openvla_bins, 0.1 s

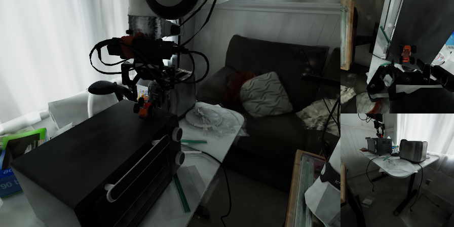R -59 -39 570, -2 86 50, -98 -11 14, 79. Camera 505, 2 -86 -50

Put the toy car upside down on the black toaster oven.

128 120 123 128 128 128 227
